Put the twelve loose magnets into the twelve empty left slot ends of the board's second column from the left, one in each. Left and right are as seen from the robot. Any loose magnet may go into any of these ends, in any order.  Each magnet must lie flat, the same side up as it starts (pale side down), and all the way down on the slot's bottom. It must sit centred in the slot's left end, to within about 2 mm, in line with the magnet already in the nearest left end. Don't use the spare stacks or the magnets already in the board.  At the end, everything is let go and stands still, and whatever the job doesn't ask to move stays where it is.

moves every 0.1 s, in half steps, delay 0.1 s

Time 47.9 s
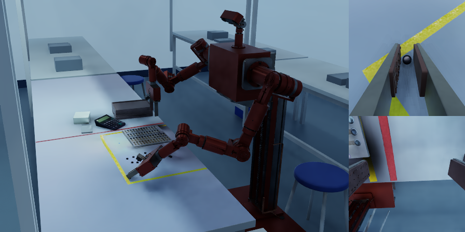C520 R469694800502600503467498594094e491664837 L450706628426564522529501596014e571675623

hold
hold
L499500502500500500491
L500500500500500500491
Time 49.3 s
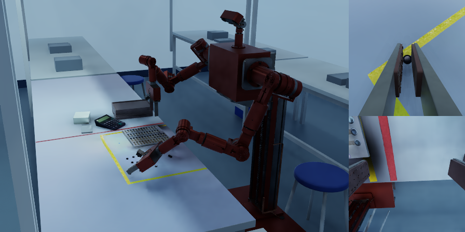C520 R469694800502600503467498594094e491664837 L450701629426564522529500596009e570674622

hold
L496500522500504500491e494498504
L486502584503518499491e481492512
L482502660506536500491e466484522
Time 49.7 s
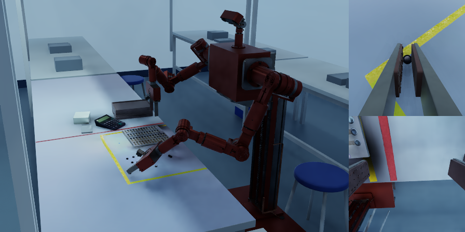C520 R469694800502600503467498594094e491664837 L449702636428564526534500594009e567673624

L489498722508550501491e455478535
L508496757506558500491e446470542
L530492767504562501491e442462547
L554492759503562503491e443458551
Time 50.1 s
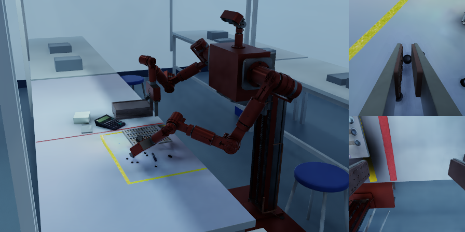C520 R469694800502600503467498594094e491664837 L451702689446563556570496571009e557667632

L570496732499558504491e447454551
L573500689495550502491e454454549
L568504646495540502491e463458544
L553504600495528502491e474468531
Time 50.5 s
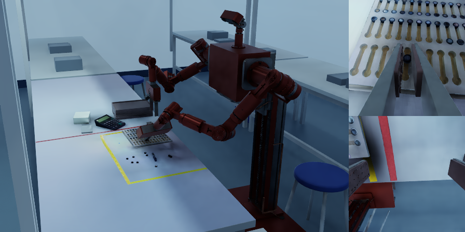C520 R469694800502600503467498594094e491664837 L466703731470563571592499540009e548659641

L531502554497516503491e487482519
L510500519499506502491e495494507
hold
hold
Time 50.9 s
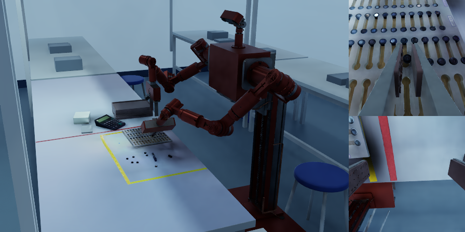C520 R469694800502600503467498594094e491664837 L470703738474564572594500533009e545656644

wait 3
L500502500
L500506500
L500506500
L500504500
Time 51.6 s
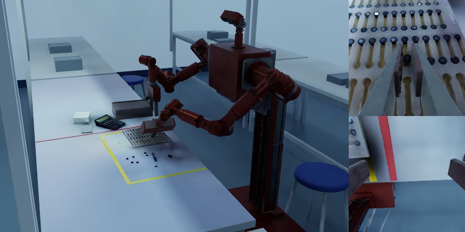C520 R469694800502600503467498594094e491664837 L469703738474564572594501533009e545656644

L500504500
L500504500
L500504500
L500504500
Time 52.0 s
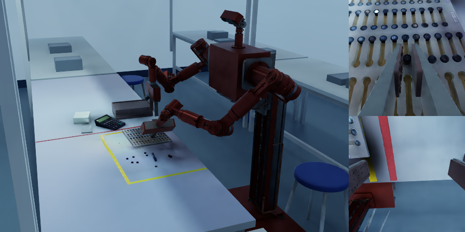C520 R469694800502600503467498594094e491664837 L469704738474564572594501533009e545656644

hold
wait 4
L500500500500500500514
L500500500500500500506
hold
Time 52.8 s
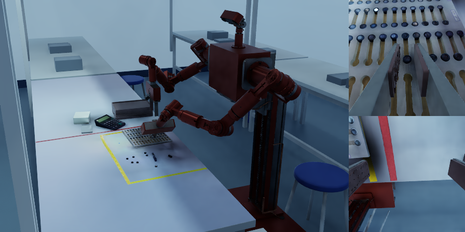C520 R469694800502600503467498594094e491664837 L469705738474564572594501533018e546656644

hold
L497492503
L494482504503500503500
L500474500502500501500
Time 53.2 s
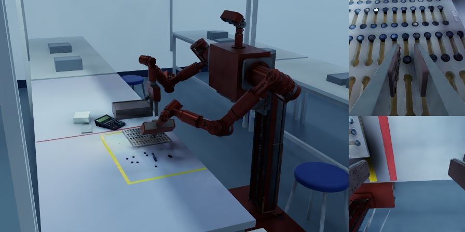C520 R469694800502600503467498594094e491664837 L469704738474564572594501533015e545655645

L504474495497500497500
L501484496
L501496498
hold
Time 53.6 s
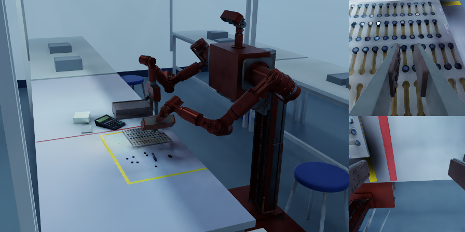C520 R469694800502600503467498594094e491664837 L470699739475564573594500533015e545654644

hold
hold
L500502489e503504492
L501506458502496494500e510514474
L500510413505492487500e519524449
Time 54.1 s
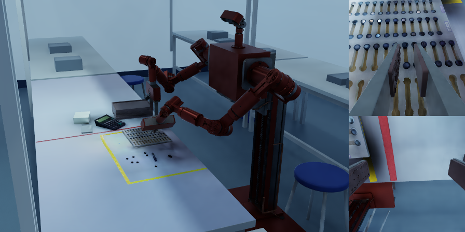C520 R469694800502600503467498594094e491664837 L469699736474564572594500534015e545655641

L505512372508490484500e529532427
L509506335508488484500e540536408
L519498304507488486500e553534396
L530488285505488491500e565528387
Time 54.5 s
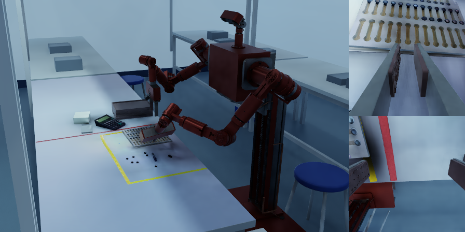C520 R469694800502600503467498594094e491664837 L471700701476563574590486541015e554662623

L544474275501488496500e574520385
L558462278497490503500e579510390
L572452286491494507500e583500396
L584450307486498510500e578490409
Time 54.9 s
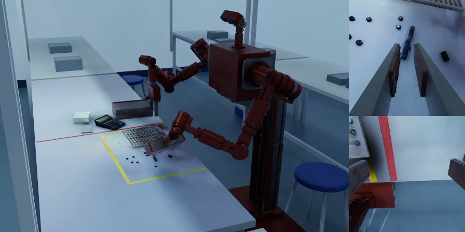C520 R469694800502600503467498594094e491664837 L484692654470563571587488547015e569664601

L584450341484500509500e570486426
L576456375482500508500e559482439
L560466407483502506500e546484455
L536482449490502503500e524490475
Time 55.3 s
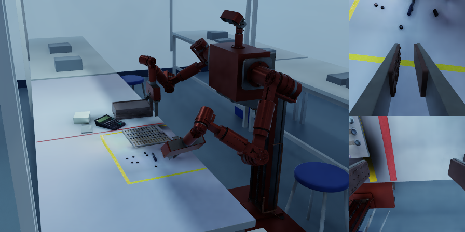C520 R469694800502600503467498594094e491664837 L500682624466570562588500548015e581662587

L513494481e512496491
L503500497
hold
hold
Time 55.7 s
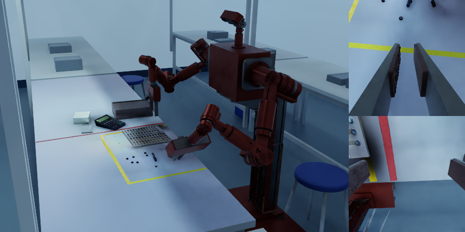C520 R469694800502600503467498594094e491664837 L501681623466571562588501547015e584661585

hold
R498500495498498499500e501500498
R494502481494494500500e500504489
R489504460489488500500e501508479
R482506440484482503500e501510468
R478508421480476503500e502512460
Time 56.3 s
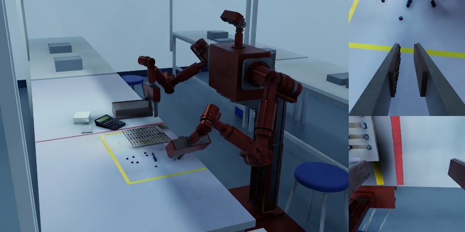C520 R466694792501600496458504591094e492665832 L501681623466571562588501547015e584661585

R478508409477472504500e505514453
R475506395475470506500e508516443
R474504386472468507500e511514436
R477502378469464508500e514514433
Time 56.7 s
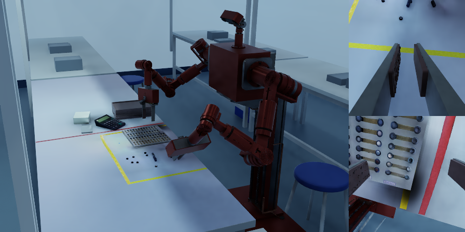C520 R461696770500597477438518577094e493668821 L501681623466571562588501547015e584661585

R477502377471464510500e517512430
R480502373472464513500e521512427
R487500372471464515500e525510426
R493500369472464518500e529506426
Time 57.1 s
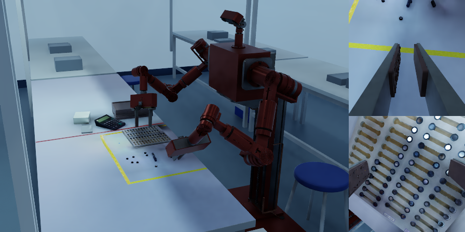C520 R457696746500591459420525554094e496670808 L501681623466571562588501547015e584661585

R498500373474464518500e531504426
R502500377476466519500e533500429
R508502386478470520500e535498434
R514502392480472518500e535496438
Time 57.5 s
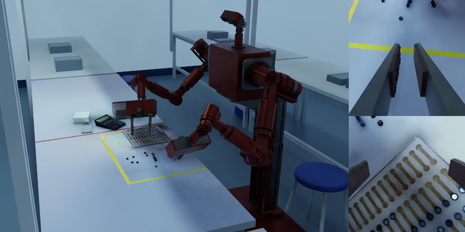C520 R456696717501581441404518523094e504670791 L501681623466571562588501547015e584661585

R519502401483474517500e534492442
R521502408485474518500e532492448
R523500419486478516500e529490455
R523500432489482513500e527492461
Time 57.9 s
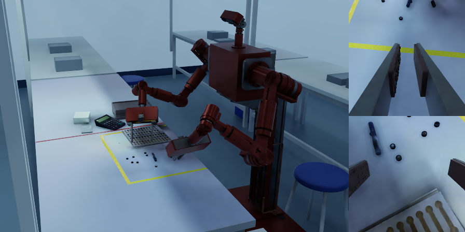C520 R460696697502573432400506503094e510669780 L501681623466571562588501547015e584661585

R519502447492486510500e521492472
R516500461495490509500e516494480
R510500478496494505500e509496488
R503500492e504498495
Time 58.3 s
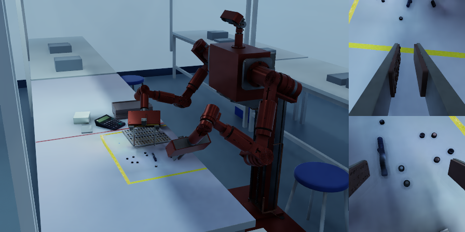C520 R463697689503570429400500495094e514668775 L501681623466571562588501547015e584661585

hold
hold
hold
hold
R502506501500500500460
